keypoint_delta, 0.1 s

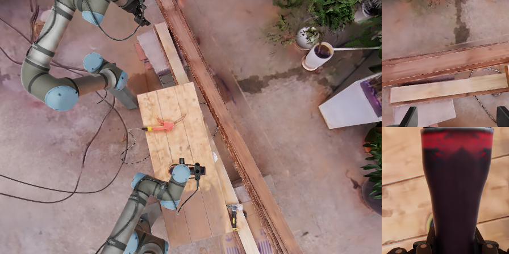R -47 1289 -32, -1 100 -1, 2 -1 -100, 42. L -220 1036 739, 45 88 12, 25 0 -97, 87. Camera 2148, 0 99 17, 100 0 0

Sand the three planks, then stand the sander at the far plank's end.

R501486494501499461499500541
